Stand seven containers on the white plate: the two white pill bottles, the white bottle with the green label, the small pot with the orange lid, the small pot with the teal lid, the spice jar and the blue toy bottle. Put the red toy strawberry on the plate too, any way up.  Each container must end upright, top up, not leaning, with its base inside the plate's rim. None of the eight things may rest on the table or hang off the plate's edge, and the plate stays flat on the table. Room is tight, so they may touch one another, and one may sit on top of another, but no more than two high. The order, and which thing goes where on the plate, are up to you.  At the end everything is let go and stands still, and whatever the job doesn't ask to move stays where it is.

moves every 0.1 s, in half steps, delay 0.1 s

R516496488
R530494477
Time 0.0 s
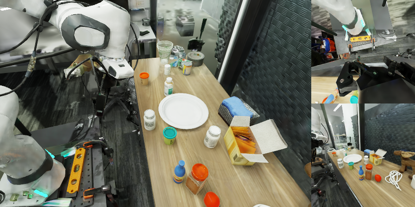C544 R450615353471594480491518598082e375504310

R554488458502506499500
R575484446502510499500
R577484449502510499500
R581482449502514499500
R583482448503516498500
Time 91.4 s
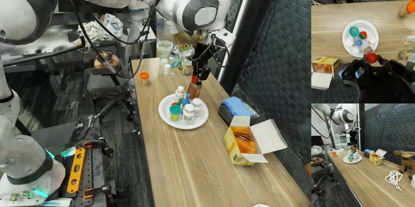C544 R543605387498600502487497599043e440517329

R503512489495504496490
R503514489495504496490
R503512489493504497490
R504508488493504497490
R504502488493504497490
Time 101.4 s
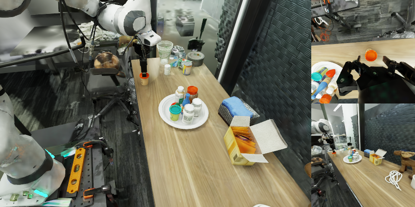C544 R485624427499600499489500599080e423511337

R503536505
R501524506
R501512506
R501504506
R501504506502502496460
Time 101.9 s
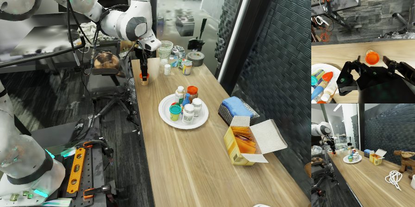C544 R485629427498600499488501599080e425512339

R502506503502502496460
R501506502502502496460
R500506500502502499460
R500504500502500499460
R500504500502500499460
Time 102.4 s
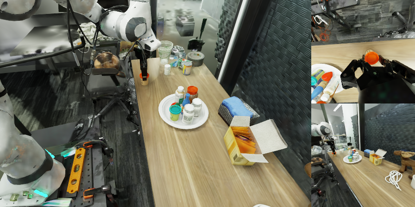C544 R485629428499600499489501599051e425512339

R503486493502500499460
R506470487502500499460
R518448464
R529430440
R535428418
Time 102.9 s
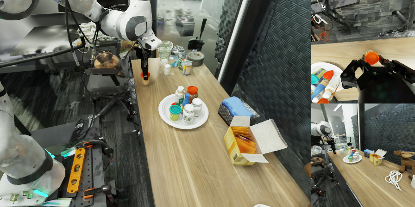C544 R488627427501600500490500599051e424512338

R532434406
R528446404500498507490
R525456406500498507490
R524462408501498506490
R522464409501498506490
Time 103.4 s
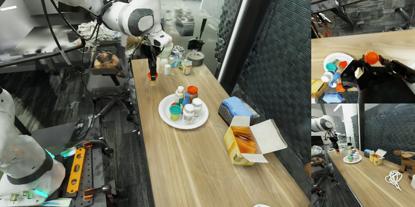C544 R498618411503600499490501600051e420508331

R522464409501496506490
R522464409501496506490
R523464411502496508490
R522464412504496507490
R523466414504496507490
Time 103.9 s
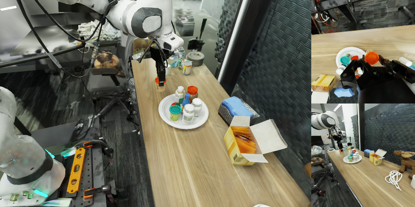C544 R507614395502600498490502600051e417506326

R523466414503496505490
R524468416503498505490
R521470419504498507490
R518474429504496507490
R510478443504496507490
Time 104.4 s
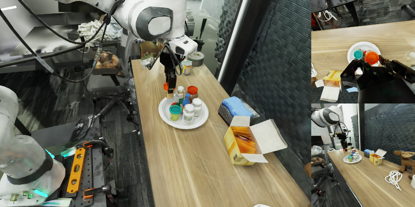C544 R515610379503600498491502600051e416505322

R506482456504496507490
R501486467504496507490
R500488472504496507490
R498488478506496506490
R498488480506496506490
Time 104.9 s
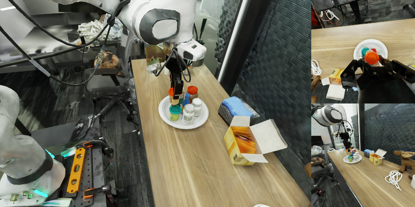C544 R519609370502600498491502600051e416505320

R494490487506496506490
R494494490506496506490
R493498492505498504490
R493502492505498504490
R494502494505498504490
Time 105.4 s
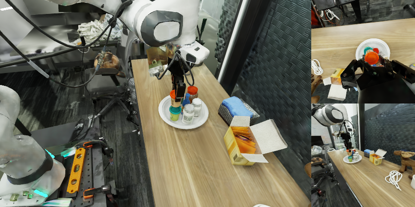C544 R520609367502600498490502600051e416505320

R495500499505496504490
R496498500505496504490
R497496502505496504490
R497496502505496504490
R497496502505496504490
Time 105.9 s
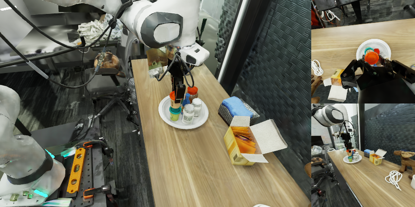C544 R520610366501600498490502599051e416505320

R497496502505498504490
R495496503
R496496505
R496496505
R498496504
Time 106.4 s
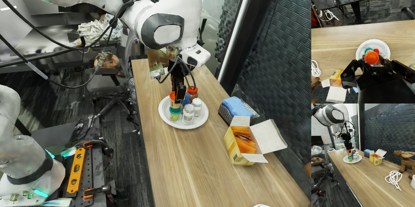C544 R520610366500600500489500599051e416505320

R498496501
R500496500
R502496499
hold
hold
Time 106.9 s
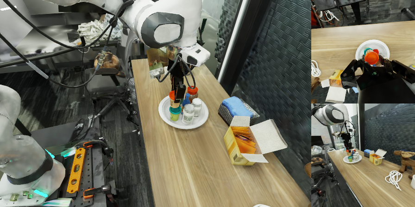C544 R520610366499600500489500599051e416505320

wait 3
R503508498
R508516498
R510522497
R511526498
R511528498
R512528500
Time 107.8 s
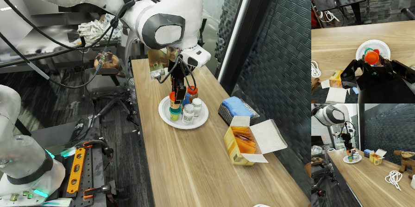C544 R520611366498600500489500599051e417505320

R513522502
R513518502
R513514502
R513512502
R513510502
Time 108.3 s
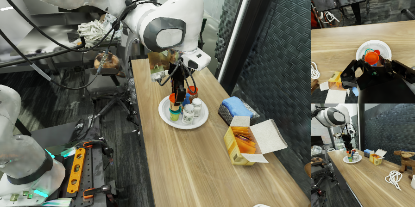C544 R520613365497600500490500599051e418505320

R513510502
R510512501500498496518
R506512499501498497518
R501510497499498498518
R498506497499500498512
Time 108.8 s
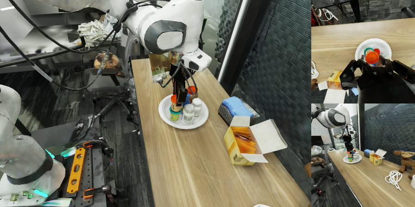C544 R521614366499600501489499599060e419506320

R498488497
R498474497
R504448500
R507424503
R516402511
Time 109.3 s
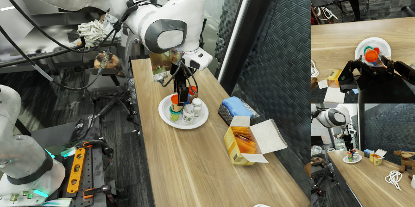C544 R523612367501600501489499599069e419506320

R525390518
R527402521498500504513
R526420524498500504513
R522448522496500505510
R519468519496500505500
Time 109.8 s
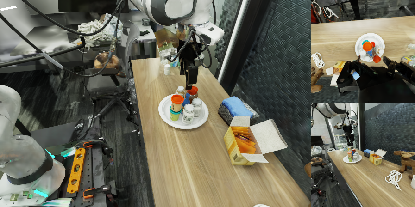C544 R528594369502600502489499599081e418505320

R511486514497500507500
R505494509496502505500
R499498505496502505500
R495496503496502505500
R494496501496502505500
